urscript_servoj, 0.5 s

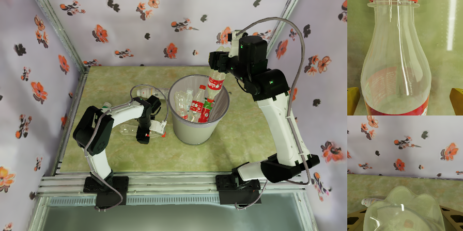R joints 23 78 108 -53 8 11, 350 -183 464, 89 23 -39, 20 -97 -14, 56. L joints -36 104 66 -53 0 64, 253 129 39, -3 1 -100, -99 15 3, 92. Camera -180 -1 942, 51 -1 -86, -2 -100 0
servoj([0.3938, 1.3680, 1.8884, -0.9243, 0.1337, 0.2002]) # right
rq_move(101) # right
servoj([-0.6313, 1.8120, 1.1548, -0.9329, 0.0001, 1.1143]) # left
rq_move(4) # left

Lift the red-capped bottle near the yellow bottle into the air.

servoj([0.4683, 1.3834, 1.7275, -0.9760, 0.1862, 0.3141]) # right
rq_move(117) # right
servoj([-0.6280, 1.8360, 1.1301, -0.8582, -0.0052, 1.1168]) # left
rq_move(20) # left
